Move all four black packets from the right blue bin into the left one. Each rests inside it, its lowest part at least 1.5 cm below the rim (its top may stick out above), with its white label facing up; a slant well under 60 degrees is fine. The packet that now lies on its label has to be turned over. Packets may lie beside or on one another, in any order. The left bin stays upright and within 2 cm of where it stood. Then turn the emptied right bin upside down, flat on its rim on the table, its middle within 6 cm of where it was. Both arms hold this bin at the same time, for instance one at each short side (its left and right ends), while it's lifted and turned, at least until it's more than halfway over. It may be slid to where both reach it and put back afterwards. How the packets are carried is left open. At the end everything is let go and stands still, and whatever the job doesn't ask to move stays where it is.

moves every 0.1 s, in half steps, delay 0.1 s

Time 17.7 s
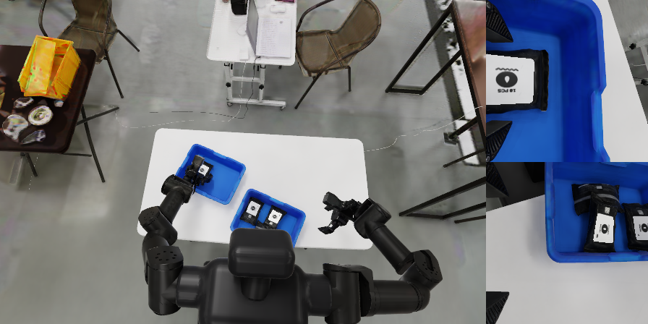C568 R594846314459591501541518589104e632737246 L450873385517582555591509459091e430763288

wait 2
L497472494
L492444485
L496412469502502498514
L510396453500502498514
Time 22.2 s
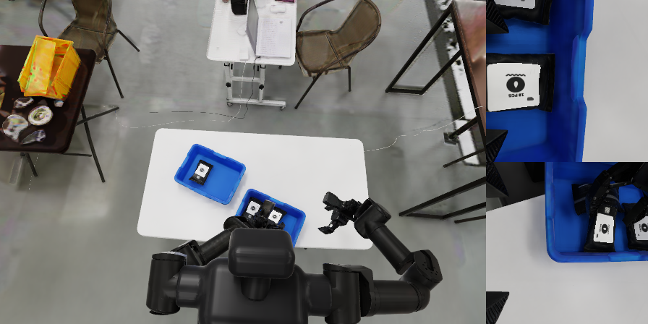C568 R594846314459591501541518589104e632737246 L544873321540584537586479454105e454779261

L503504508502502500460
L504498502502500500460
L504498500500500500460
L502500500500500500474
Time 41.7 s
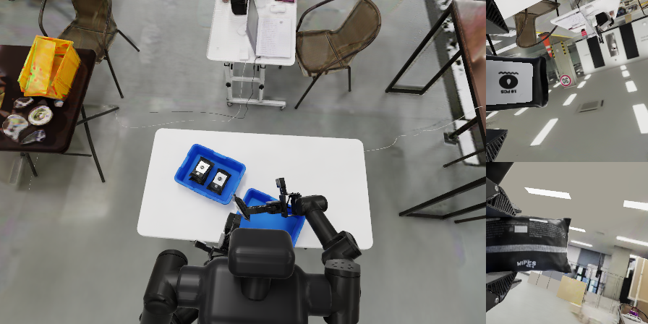C568 R502809316403481482477594525064e587769268 L497807322529483594524406476105e438771212

L516486546
L511494526500500500460
L505498509500500500460
L502502500500500502460
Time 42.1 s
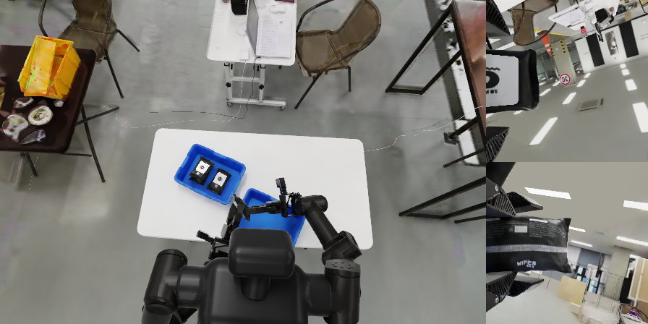C568 R502809316403481482477594525064e587769268 L500805329529482594524406475093e438773218

L502502500500500502460
L500502500500500500460
R496502498 L500502500498500500460
R496502498 L500502500498500500460
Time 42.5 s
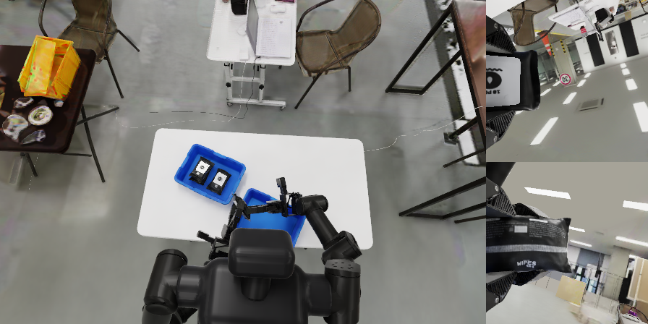C568 R502808317403481483477594526064e587769269 L500805329529482594524406475064e438773218

R496502498 L500502500500500500460
R496502498
hold
hold
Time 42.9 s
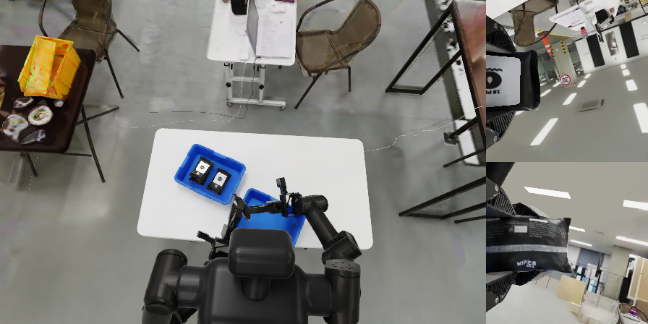C568 R502809317403481483477594526064e587769269 L500805329529482594524406475064e438773218

hold
R498500498500498500532
R500500498500498500532
R502498502500500500526
R505500507502502498510
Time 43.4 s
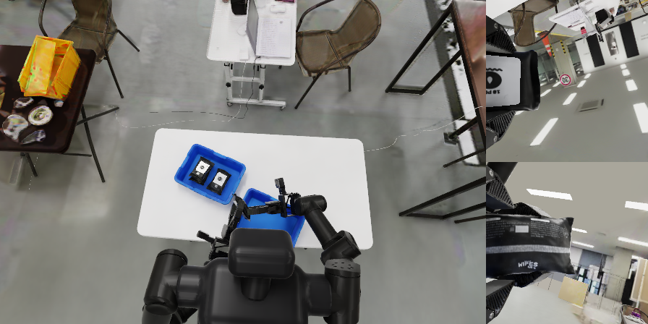C568 R501809316404480481476594525089e586769269 L500805329529482594524406475064e438773218

R505500505
R504500502
hold
hold
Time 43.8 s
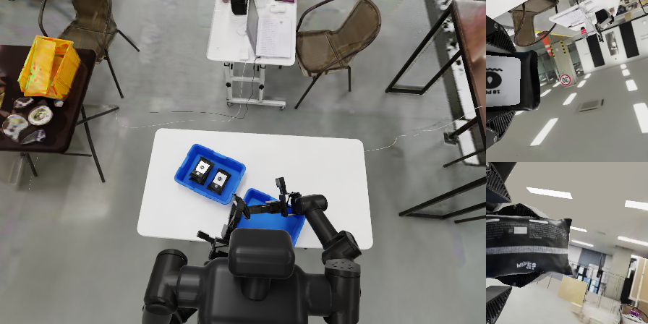C568 R502809317404481482477594526095e587769269 L500805329529482594524406475064e438773218

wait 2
R530508504
R559514509498502498500
R591532511495510479509 L494512515494506513490
R608542507494518465509 L486524531491510525490e444498531
R603544497493524457507 L474534549489516541490e419494550
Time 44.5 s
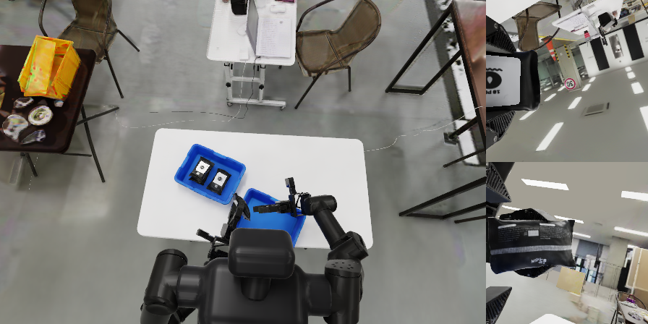C568 R515813319401490487487596525098e594767266 L499807331533488594529407477064e435773220

R585544484490528452500 L476542562488522551490
R575540477490528452500 L467542568487522553490
R576542475490528450500 L465540570485522553490
R573542477490528450500 L467538570485522555490
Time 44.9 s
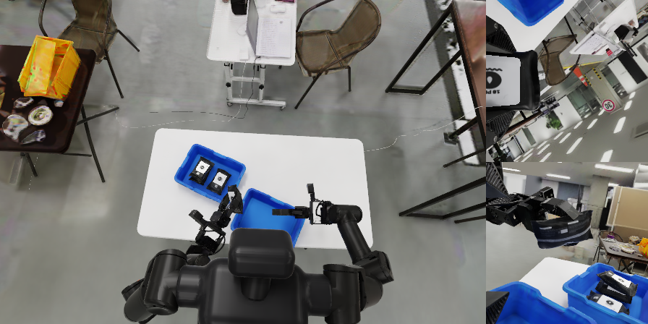C568 R532822318404525507526595517104e608764249 L494818342547513587558420481064e418770232

R571540477490526452500 L467538572487522555490
R571540479488526452500 L467536572487522553490
R571538481490528452500 L467538574487522553490
R567536482492528453500 L469536575487522553490
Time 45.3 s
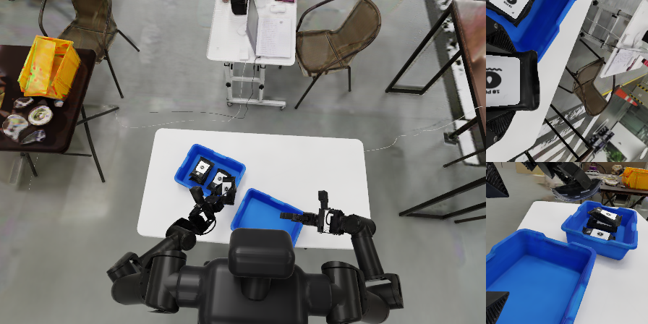C568 R548832316423560522562578502104e611763234 L488830355549543576581446478064e407765249

R563538478490528454500 L466538576487522555490
R561538479490528454500 L466538578487522555490
R563538482492528453500 L468536581487522553490
R561536483492528455500 L472550577488520549490
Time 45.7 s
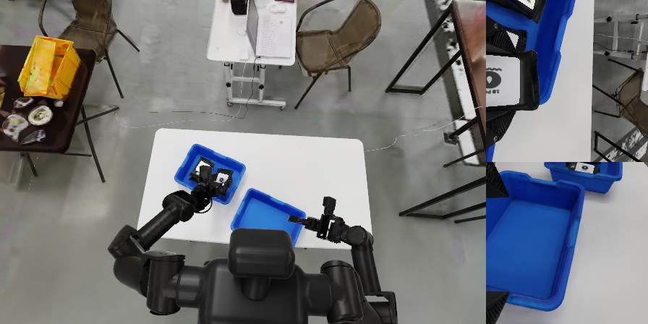C568 R564840312457585530585549481104e605765222 L481841368538570561592478468064e409761269

R559536483492528455500 L475564573488518549490
R542528487494522465500 L489582543493510527490
R521520491495516477500 L501590522499504508490
R511512495498508488500 L495586495
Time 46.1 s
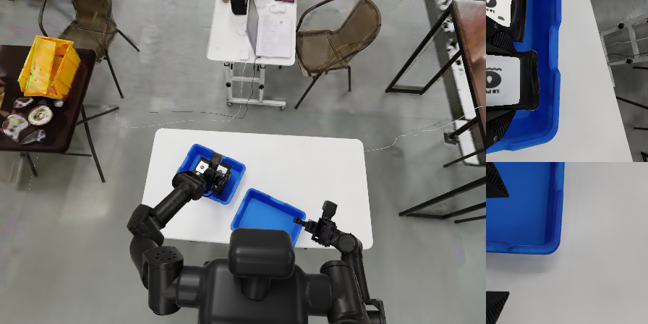C568 R577847310491595529591520463104e598767216 L477856379524581553591500459064e421761285

R494502499 L499558492e539520497
R494498501 L500524500500498500526e521512495
R496500500 L500510496498498498526
L498502498500500500522
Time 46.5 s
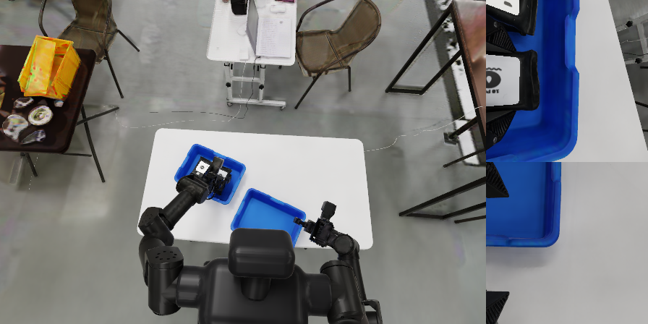C568 R578848309495596529591517461104e596768215 L477866379524582552591500458073e428764286

L496500500500500500510
hold
hold
hold
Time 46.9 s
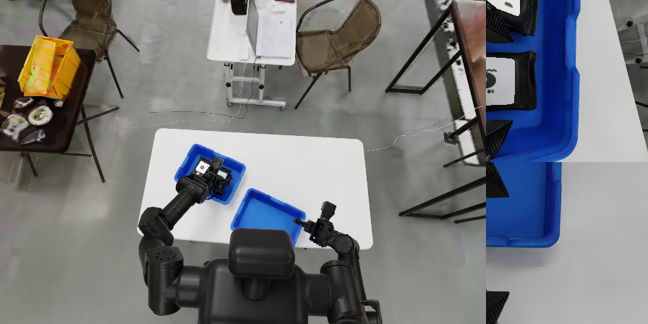C568 R577848309495596529590517461104e596768215 L477866379524582552591500458089e428764285

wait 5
L499476490
L498450482
L516432456490502499515
L537424430480504498515
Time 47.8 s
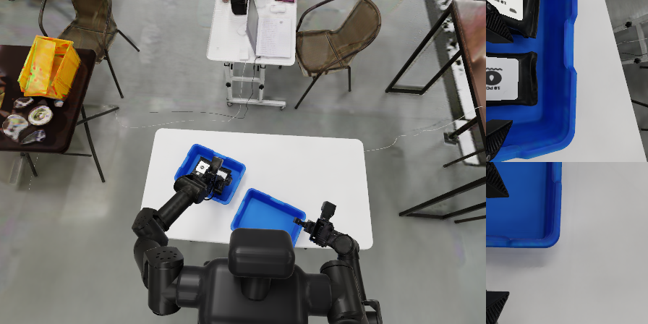C568 R577848309495596529590517461104e596768215 L477859375524583550591499459091e423763284

L566442422472506497512
L579470417468506496505
L591480417467506494500
L589482418467506494500
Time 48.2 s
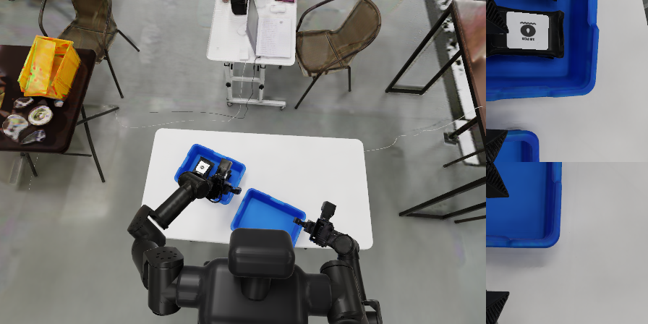C568 R577848309495596529590517461104e596768215 L490851356527592530589488457105e422762284

L568486438474506497500
L550490456482504498500
L523496481492500499500e524508501
L506498499
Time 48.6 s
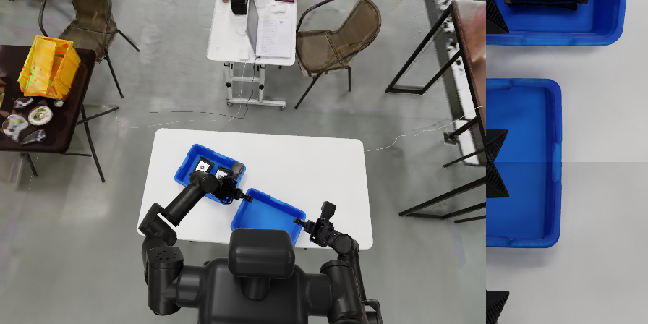C568 R577848309495596529590517461104e596768215 L503848344530595513587478456105e430764286

hold
hold
hold
hold
R499526510494500503460 L507528507494502503460
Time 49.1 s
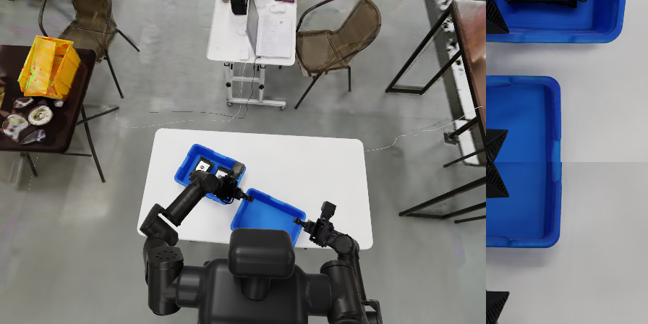C568 R577848309495596529591517461104e596768216 L503848344530594512587478457105e432765287

R498552520489500505460 L516552514489504505460
R497560528491500505460 L524556515491504505460
R497558528494500503475 L520556517496504503473
R497554524498500502491 L519554508498502502490
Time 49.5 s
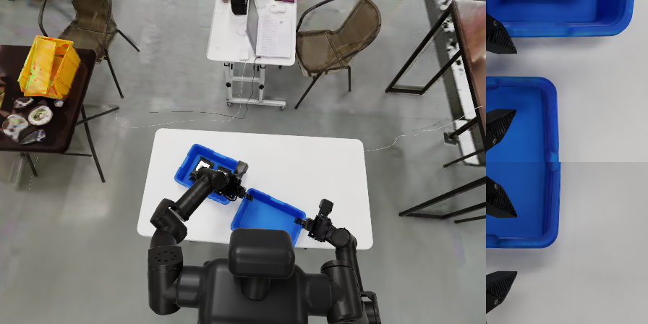C568 R577858312492597523590517460064e595771223 L506858346528596506587477456065e440763292

R495550522 L513550506
R497530510500500500460 L510528501500500500460
R500500500500500500460 L500500500500500500460
R500500500500500500460 L500500500500500500460
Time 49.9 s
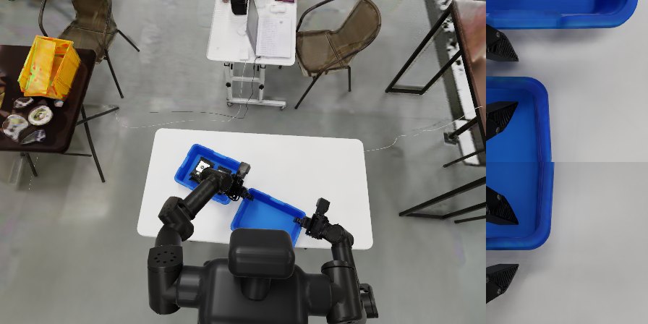C568 R576866315491597523590518460040e594772228 L508865346528596506587477456041e446762294

R502506498500500500470 L500502514502498496470
R502504498500500500481 L496506503500500500481
R502502500498500500485 L498502502500500502485
R502500498498500500485 L498502502502500502485
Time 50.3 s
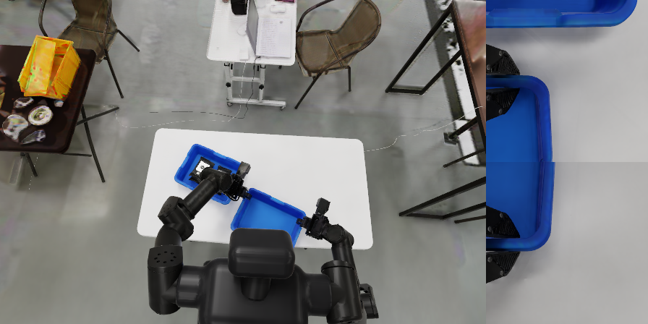C568 R576866315491597523590518460016e595772228 L509864347529596506587476456016e446762294

R502500498500500500485 L498502500502500500485
hold
hold
hold
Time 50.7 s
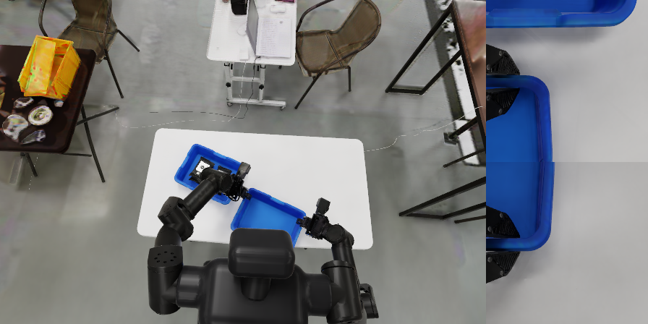C568 R576866315491597523590518460016e595772228 L509864347529596506587477456016e445762294

hold
L498502500500500500515
L498502500500500502515
L498502500500500502513
L504498500500500500505
L504498500
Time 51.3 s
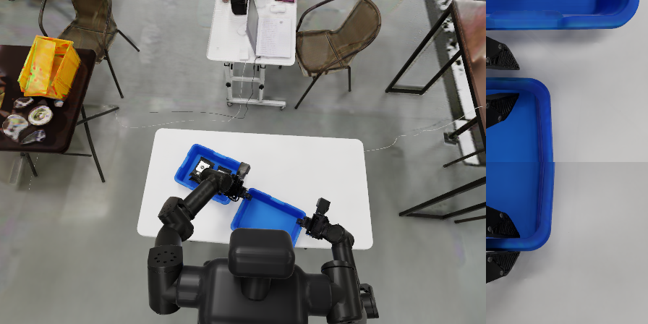C568 R576866315491597523590518460016e595772228 L508865347528596507587478456029e446762294

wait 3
L504506500
L506514501
L502512502
L498504502
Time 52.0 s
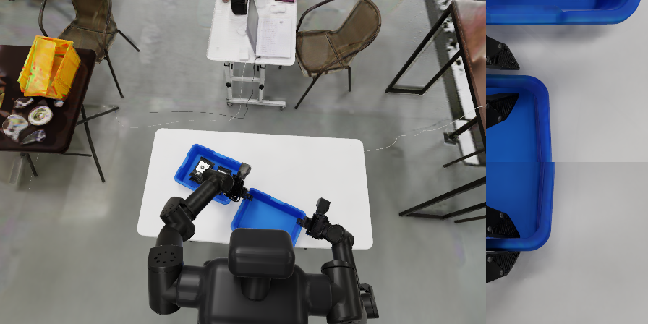C568 R576866315491597523590518460016e595772228 L509866347528596506587477457030e447762294

L498500504500500500471
L500500502500500500471
L498500504500500500480
L496500503502500500485
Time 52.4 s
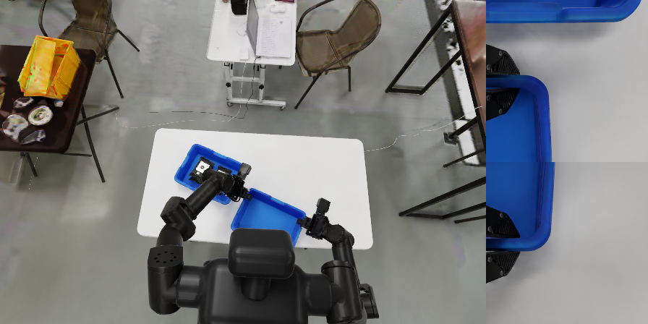C568 R576866314491597523590518460016e595772228 L510867347529596506587477457016e447762295

L496500503502500500485
L498500504500500500485
L498500504
L498500504
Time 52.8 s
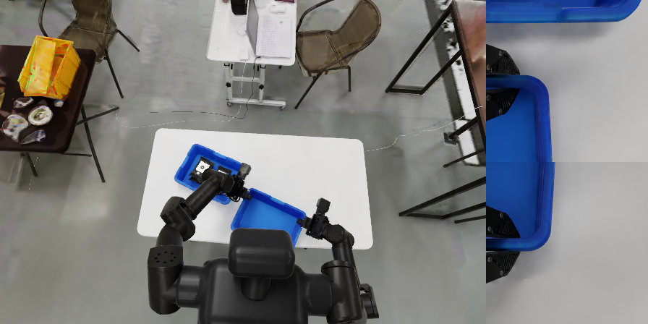C568 R576866314491597523590518460016e595772228 L510867347529596506587476456016e447762295

L498500504
L498500504
hold
hold
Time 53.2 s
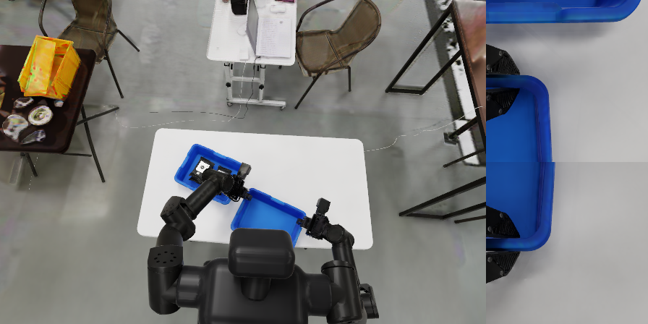C568 R576866315491597523590518460016e595772228 L510867347529596506587476456016e446762294

R500476502502500498490 L498476502504498500490
R501454504504498497490 L498452500506498499490
R505438507515496492490 L500438500513498492490
R507432507524496489490 L502432498522498487490
R506422503528496485490 L503422494528498485490
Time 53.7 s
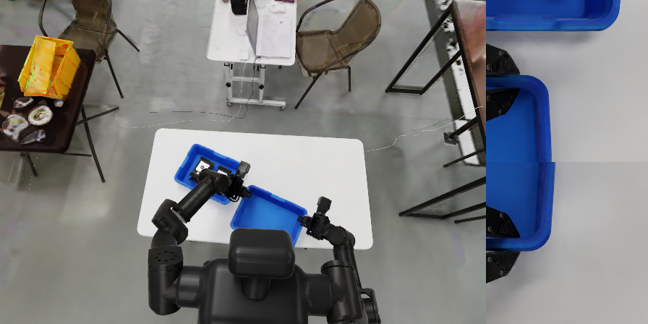C568 R576856317494595531591518463016e595770223 L509856349531594514587478456017e438764290

R506414503530496484490 L501414494530496484490
R505400509536496482490 L502400496537496480490
R504390513540494483490 L502390498541496481490
R504382515547494482490 L502380498547496480490
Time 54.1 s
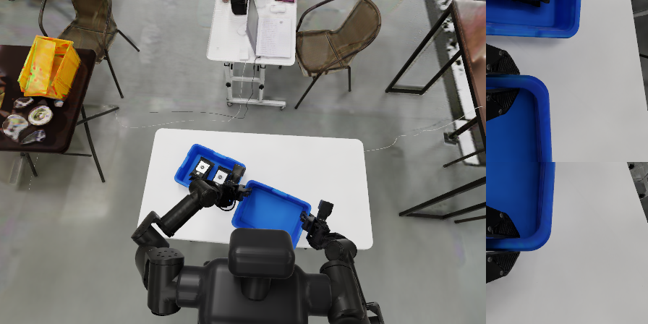C568 R577836321504584554594515470016e597764209 L509837350541583539586480453017e422766276

R504376519551494478490 L502374502551496478490
R502380518553494478490 L500378502551496478490
R501382522555492479490 L501382504553496476490
R503394527555492481490 L501394506555496479490
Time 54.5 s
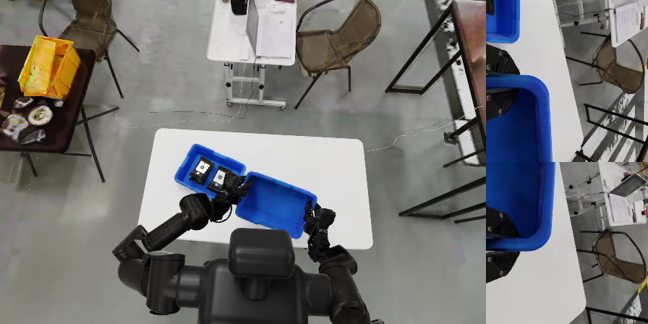C568 R579809328512554583597510479016e598756196 L510809355550553569585487449017e410765263

R502406529553494480490 L501406506553496478490e499510441
R504424533553494482490 L503424510551496480490e518522452
R505436537552494484490 L504436515549496480490
R505452539548496486490e467548536 L504452517545496481490
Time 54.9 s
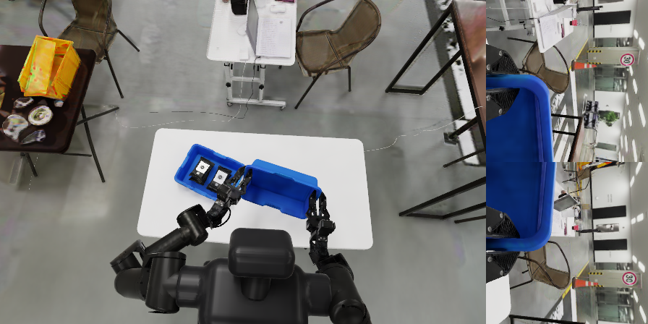C568 R580788335512513598599502487016e597755194 L509787359552511585585497448017e410767253

R505460541544496485490 L504462517542496483490
R507472539540498489490 L506476517538496485490
R507478537537498491490 L508480519534498486490
R506486535533498492490 L508486519528498489490
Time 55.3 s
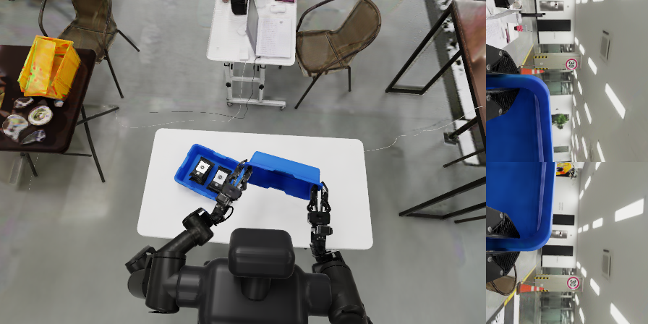C568 R580780341509480598599495490016e591764204 L509779362549478585587504451016e421773253

R506486535529498494490 L506490517525498491490
R504490531525498495490 L506494517523498493490
R504492529523498495490 L506496515521498493490
R501494520514498498490 L507498511511500495490
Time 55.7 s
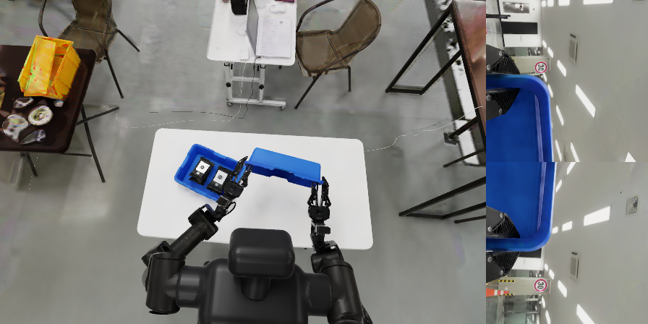C568 R581778346505461592599492491016e588772217 L509777365546460579588509454016e432776259

R501494512e507504521 L505498507
R500494504e509498505 L504498500
R498494502 L504498499
R498494502 L504498499
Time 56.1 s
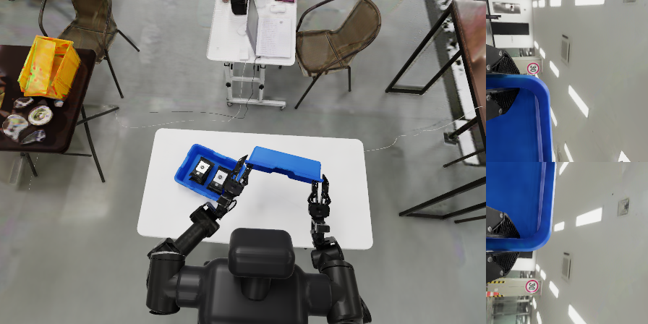C568 R581778348504458591599491491016e588773222 L510777367545457578589510455016e436777262

R500494502 L504498499
R498494502 L504498499
R498496500 L504500499
L502500496
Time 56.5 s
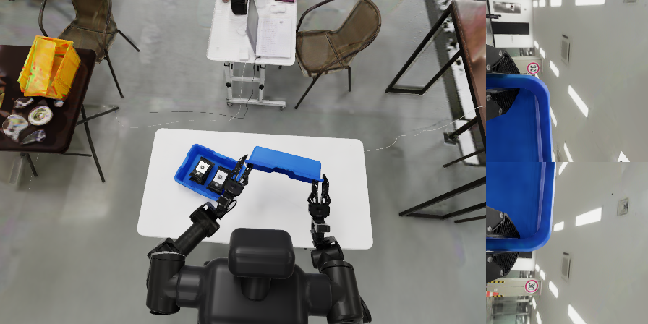C568 R582778348505457590599492491016e588773222 L510777367545457578588509454016e436777262

hold
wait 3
R498500500500500500533
R498500500500500500533
R500502500498500500528
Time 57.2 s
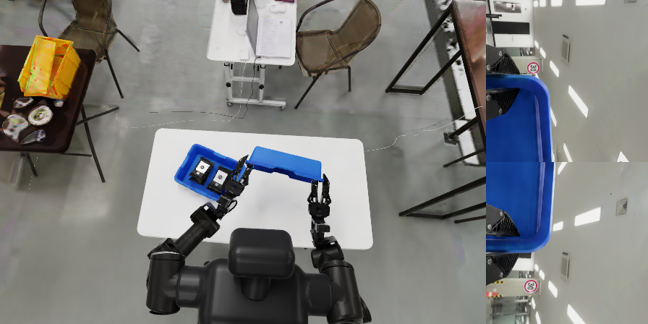C568 R581777348504457590599492491028e588773222 L510777366545457578588509454016e436777262

R504502500498502500511 L495500505
R504504499 L495498505
R504504500 L495498505
R504502500 L496498503
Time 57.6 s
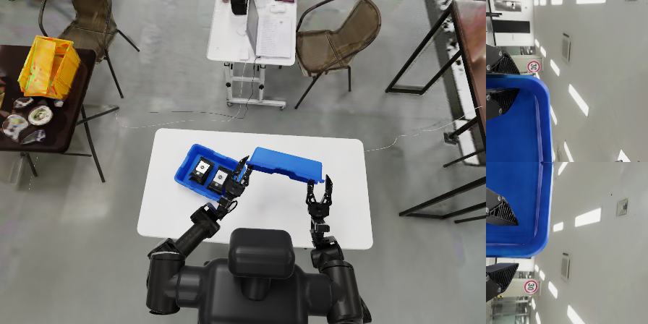C568 R581777348504457590599491491047e588773222 L511777366546457578588509454016e436777262

L498498502
R502502500488502501500
R502506502475502503500
R499506496461502505500
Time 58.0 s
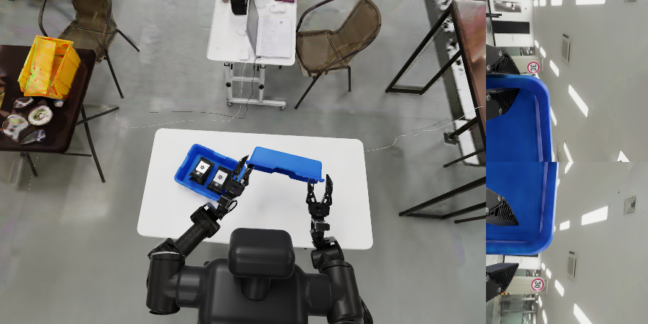C568 R582778349506464593599492490047e590771218 L510777366545457578588509454016e436777262

R497508496449502506500
R493502491447502505500
R493500493447502503500
R493498495447502503500
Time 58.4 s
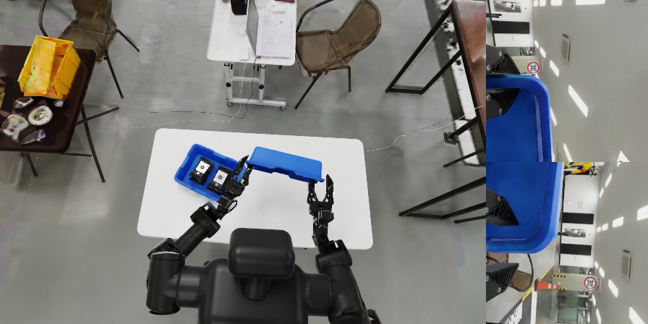C568 R582782349511501599599493490047e597763207 L510777366545457578588509454016e436777262

R494492499449502506500
R496488503451502504500
R501482510453502502500
R504474515468502502500
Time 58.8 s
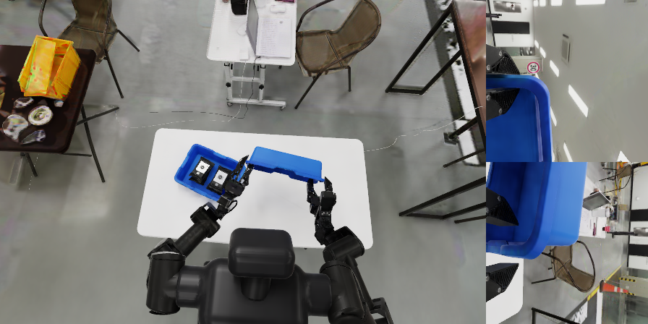C568 R581788347512544589599493490047e602762211 L510777366545457578588509454016e436777262

R507468521480502501500
R506476517492502501460
R506478517502502500460
R501496504500500500463
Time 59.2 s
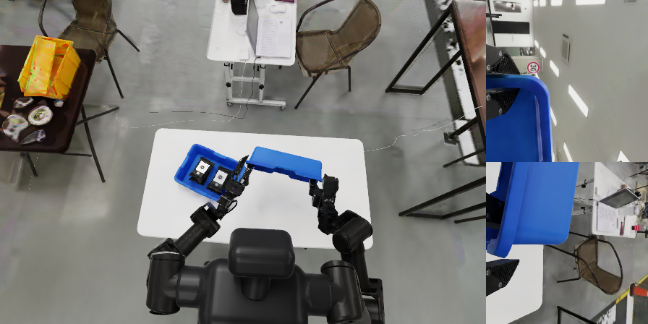C568 R582784349512557582599493490028e599769226 L510777366545457578588509454016e436777262

R496500501500500502482
R496500500500500502485
R496500500500498500485
R496500501500498500485
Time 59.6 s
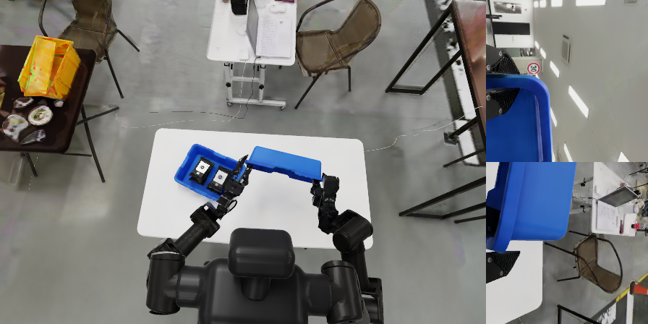C568 R582784349513557581599493490017e599770227 L510777367545457578589509454016e436777262

hold
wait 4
L502500498500500500540
L502500498500500500540
L500502500500500500539
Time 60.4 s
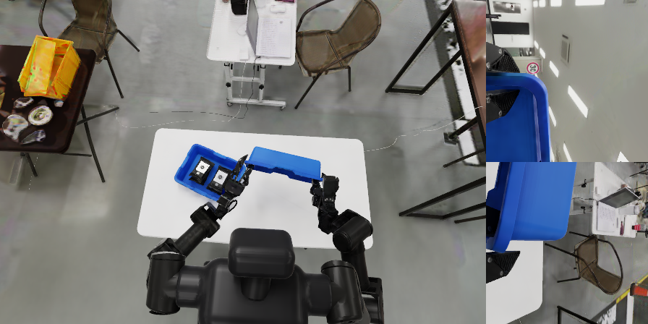C568 R581784349511557581599493491017e599770227 L510776366545456578588509454030e436777262

R508496501 L496506503500498500521
R508496501 L496506503498498500508
R504496500 L496502503
L496502501
